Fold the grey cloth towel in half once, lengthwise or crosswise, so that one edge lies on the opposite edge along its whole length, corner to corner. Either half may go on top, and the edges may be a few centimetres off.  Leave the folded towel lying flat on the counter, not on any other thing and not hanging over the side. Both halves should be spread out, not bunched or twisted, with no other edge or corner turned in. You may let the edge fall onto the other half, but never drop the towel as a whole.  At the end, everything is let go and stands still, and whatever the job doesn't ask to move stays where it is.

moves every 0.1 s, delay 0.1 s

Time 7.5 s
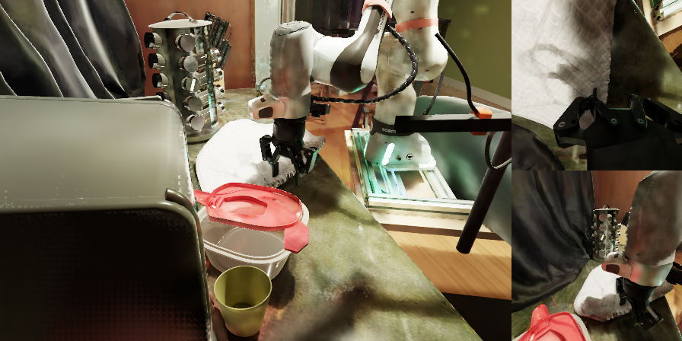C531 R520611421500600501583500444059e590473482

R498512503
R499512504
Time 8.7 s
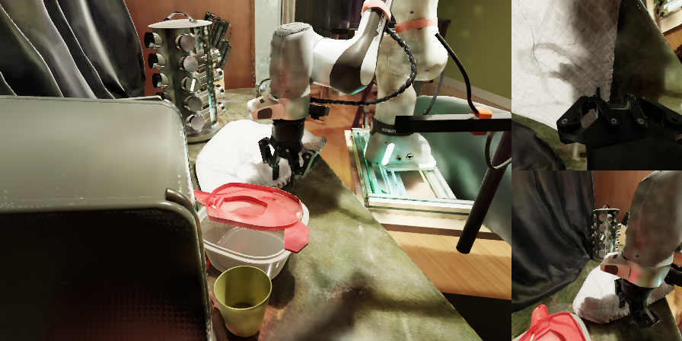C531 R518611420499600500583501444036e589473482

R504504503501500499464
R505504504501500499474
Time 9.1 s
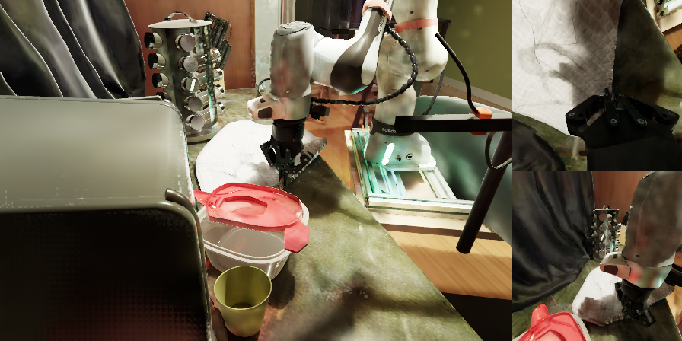C531 R519610419499600500583501445010e589473482

R503504506501501499490
R503504505501501499490
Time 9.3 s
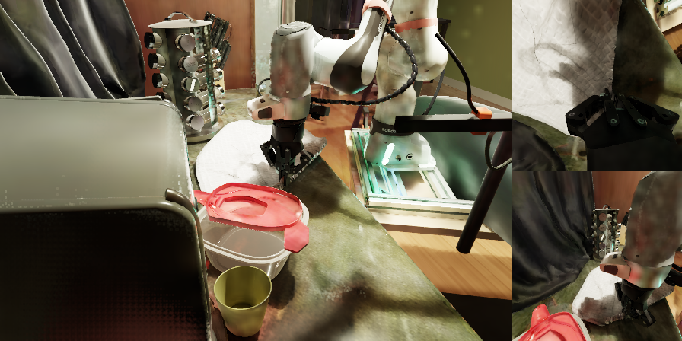C531 R519611420499600500583501444009e589473482

R503504505
R503504505
R503504505
R503504504
R503504504
R503504504
R503504504
R503503504
R500500500500500500490
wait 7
R499484506500501499490
R499467511500503498490
R494448514500503498490
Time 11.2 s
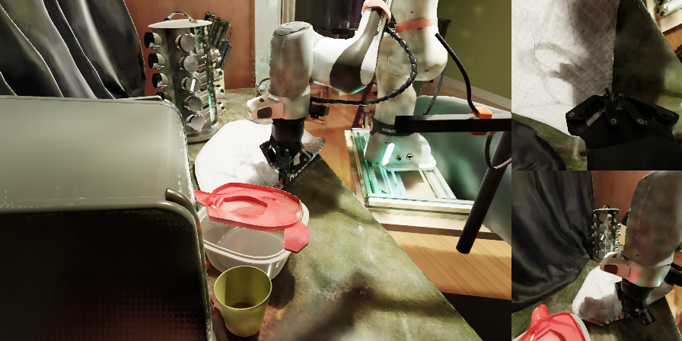C531 R519610421500600501582501443009e590473482

R489431513
R483421512
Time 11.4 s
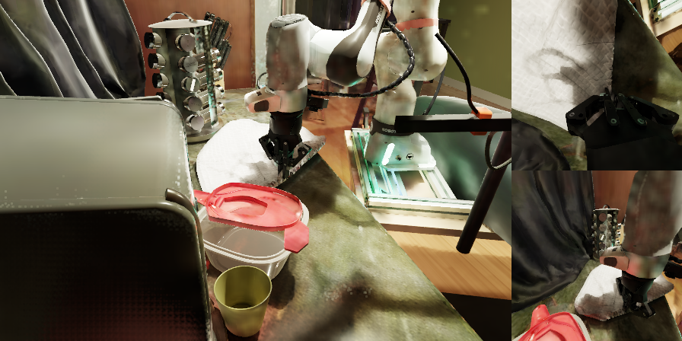C531 R517603424501600502581500442009e594472484

R481417512
R480421513498497501490
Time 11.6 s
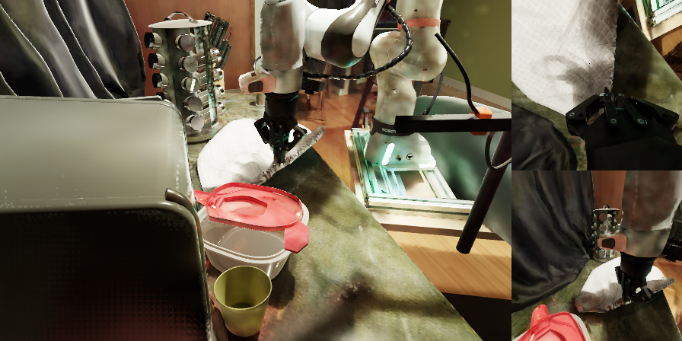C531 R514592426500600502581501442009e600471485

R479425514498496500490
R476434516497493499490
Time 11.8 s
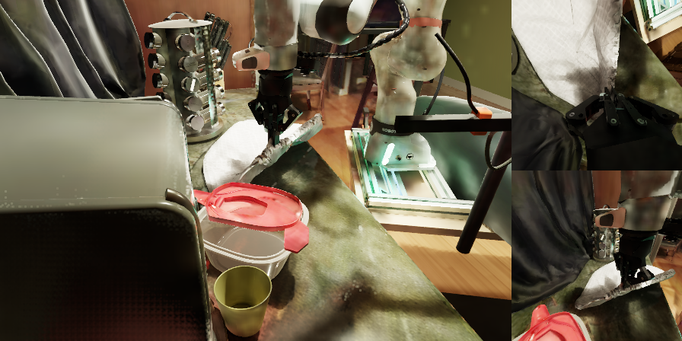C531 R509580430499600503582502443009e604470487

R473440517497491499490
R468453517497490499490
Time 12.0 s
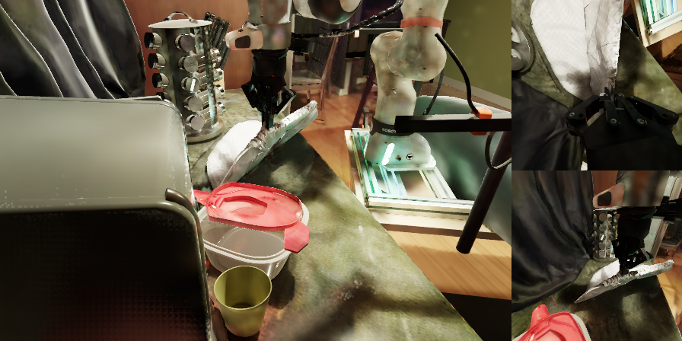C531 R505572433499600502584502446009e605470488

R464463516497489499490
R472475510498491499490
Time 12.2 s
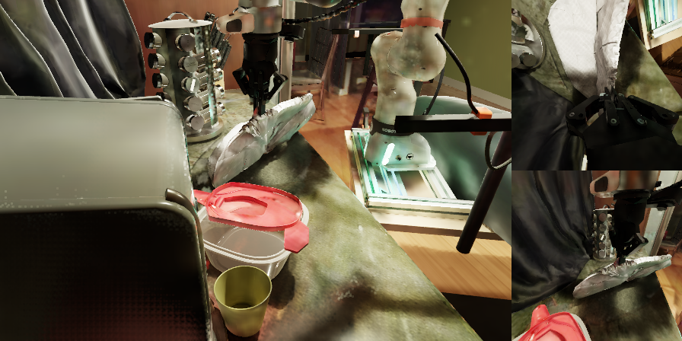C531 R500568437499600501587502450009e604470489

R467487508498491498490
R462495507499490498490
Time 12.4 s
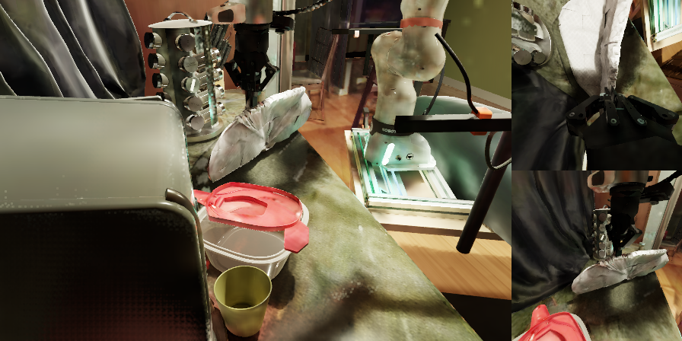C531 R497567438499600501588501452009e602470489

R466497505499491499490
R462504505499491499490
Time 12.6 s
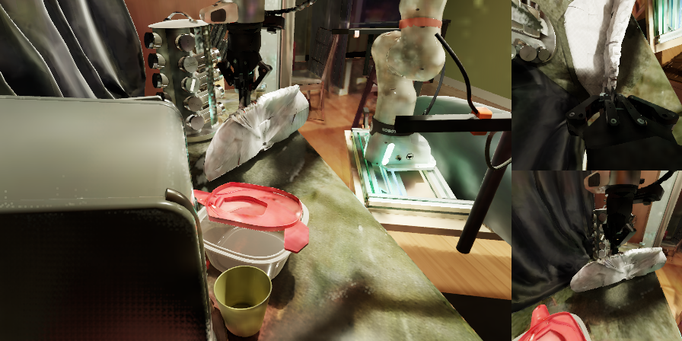C531 R492568441500600501590501456009e598471488

R460508505499491499490
R465506502499493500490
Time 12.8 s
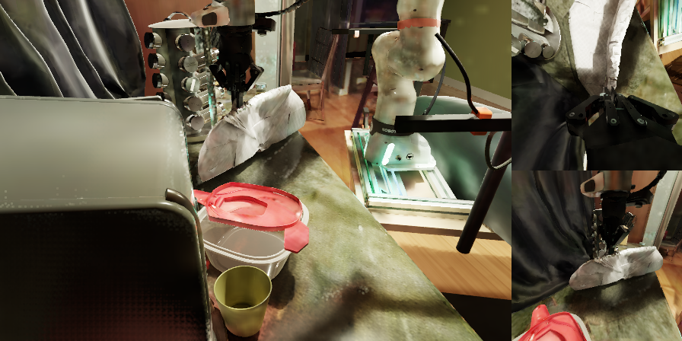C531 R488570442501600501591499459009e593472488

R463512502499493501490
R460517501499494501490
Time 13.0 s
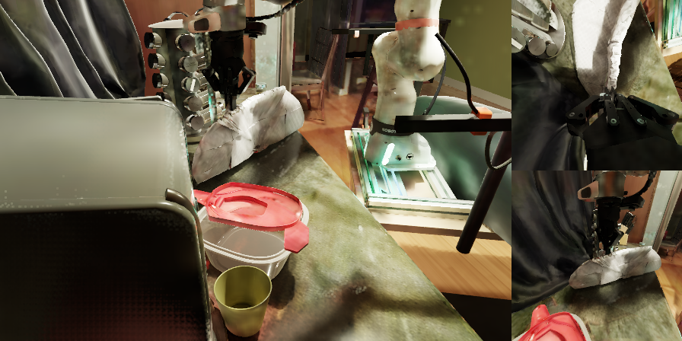C531 R484573444502600501592499461009e589473488

R465514499499494502490
R465519499498495502490
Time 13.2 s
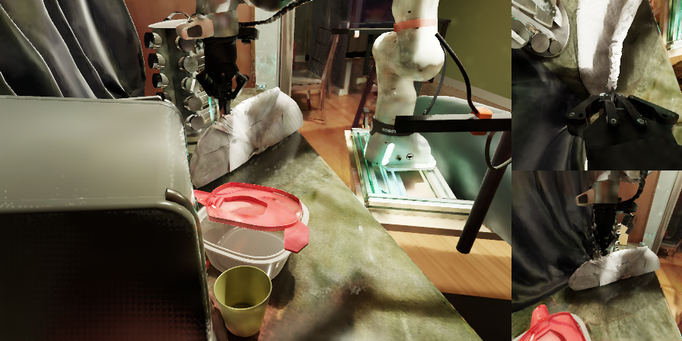C531 R481576445502600502593499463009e585474487

R465523500498496502490
R472517499498497502490
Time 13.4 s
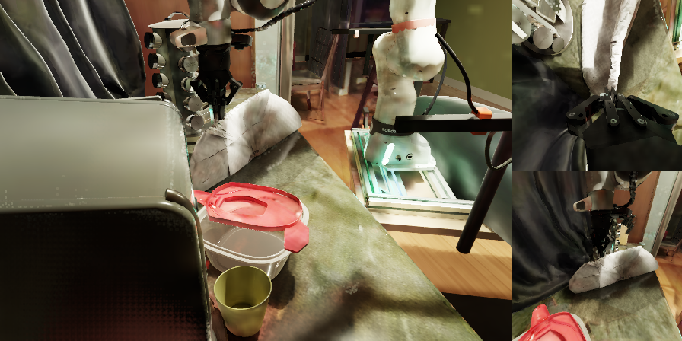C531 R477579446501600501593499464009e581475487

R477524498499497501490
R479529496499497501490
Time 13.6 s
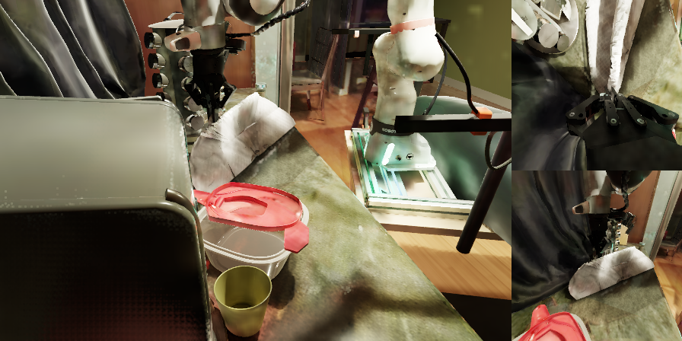C531 R474583447502600501593499464009e578476487

R480525496499498502490
R481520496499498503490
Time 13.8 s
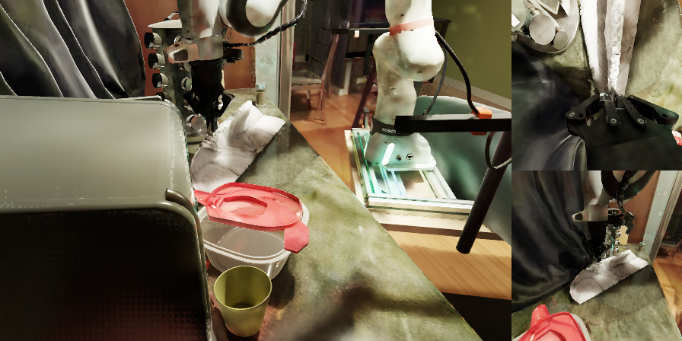C531 R473590447503600501594498465009e574478486

R483512497498498503490
R485507496498499503490
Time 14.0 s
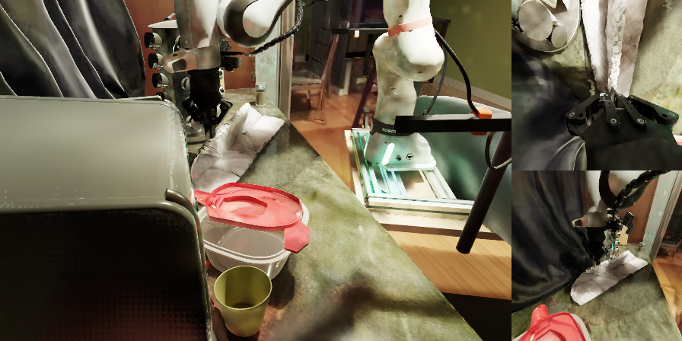C531 R471593447502600501594498465009e572479486

R487503497498499503490
R488504496
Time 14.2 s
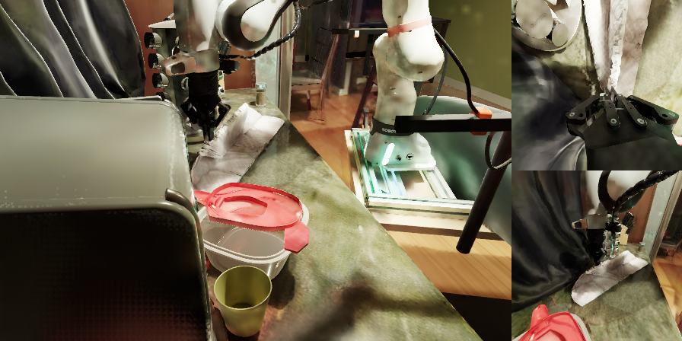C531 R470593447502600501594499465009e572479486

R487508497499498502514
R486512497499498501510
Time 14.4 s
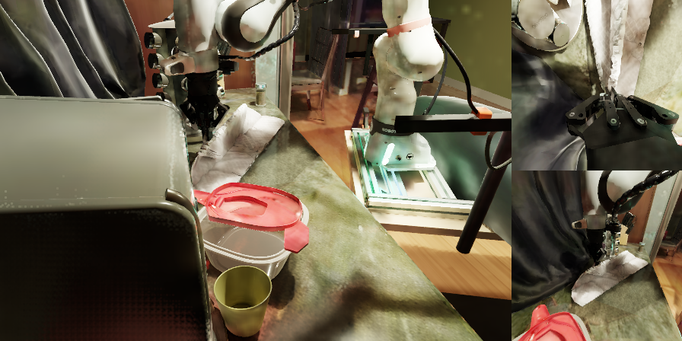C531 R469594447501600501594499465013e571480486

R485515498499498501510
R485516498
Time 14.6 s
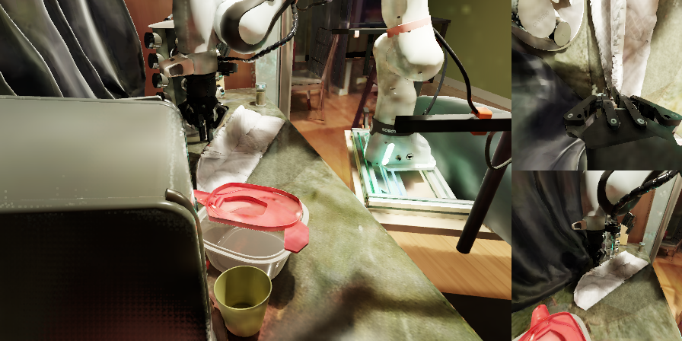C531 R469596448502600501594499465020e569481486

R484509498
R485493497499498502520
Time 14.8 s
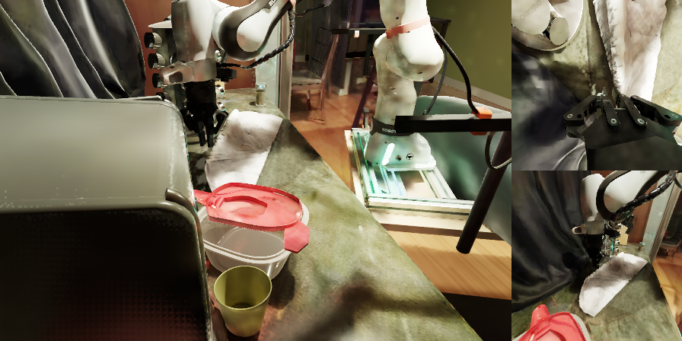C531 R469600448503600501593498465019e567482486

R486479496499498503520
R488477495499498503517
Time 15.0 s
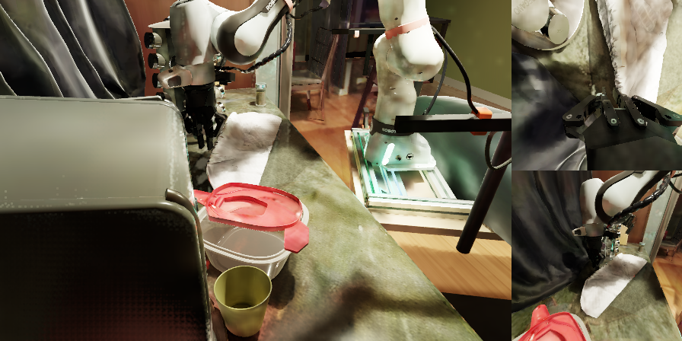C531 R467600448502600501594498465032e567482486

R492480496499498502508
R496484497
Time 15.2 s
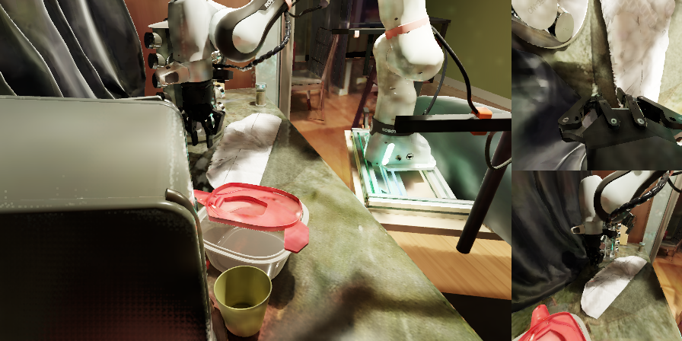C531 R466598448501600500594499465039e567482486

R498486498
R499487498
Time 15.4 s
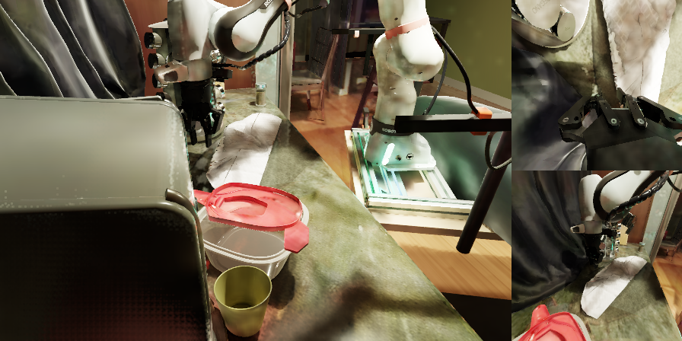C531 R466598448501600500594499465040e567482486

R499487498
R499488498
